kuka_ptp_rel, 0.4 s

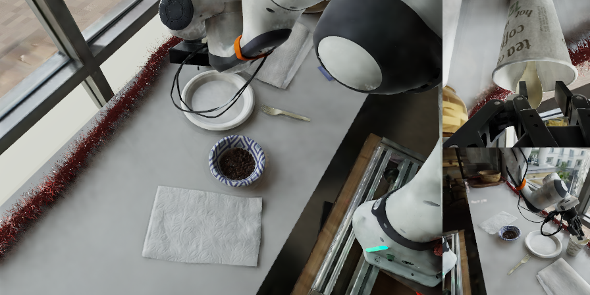R joints 16 31 -31 -110 -54 155 103, 675 -226 128, 28 -63 -72, 90 43 -2, 36. Camera 247 339 750, 25 -37 -89, -84 -54 -1

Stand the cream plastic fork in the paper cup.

PTP_REL {A1 -7.27, A2 -7.40, A3 8.11, A4 -3.43, A5 13.10, A6 -5.63, A7 -28.16}
GRIP(36.0)
